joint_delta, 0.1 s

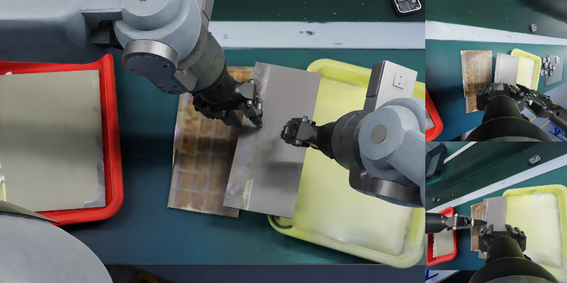R joints -115 -25 53 119 130 -21 17, 393 -220 78, 26 34 -90, 15 -94 -31, 43. L joints 2 -71 45 -101 -149 0 -74, 390 -144 76, 10 -40 -91, 20 -89 41, 33. Camera 75 -192 841, 33 11 -94, 34 -94 1

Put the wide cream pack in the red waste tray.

R472456528525525522503499 L520555489430503467505498
